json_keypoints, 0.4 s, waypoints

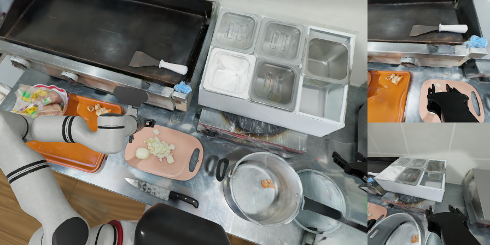R 409 -407 310, 71 22 -67, 29 -96 0, 61. L 372 247 184, 42 9 -90, 9 -99 -6, 42. Camera 146 20 901, 34 11 -93, 31 -95 0
{"right": {"points": [323.4, -432.6, 390.1, 397.1, -367.7, 309.9, 420.6, -445.7, 309.8]}, "left": {"points": [321.6, 236.1, 292.1, 374.6, 216.7, 181.8, 368.8, 278.0, 185.5]}}

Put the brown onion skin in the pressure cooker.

{"right": {"points": [323.5, -432.6, 390.3, 396.9, -367.1, 310.1, 420.9, -446.3, 310.0]}, "left": {"points": [321.1, 380.1, 253.3, 377.3, 374.8, 142.9, 356.2, 433.6, 147.1]}}
